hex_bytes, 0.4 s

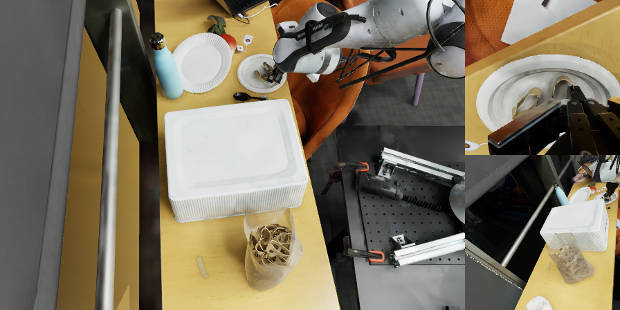R 136 984 792, -33 94 10, -32 -1 -95, 2. Camera 1009, 0 89 45, 100 0 0

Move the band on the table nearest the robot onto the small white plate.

7F28047FD8017FA7F7FFF
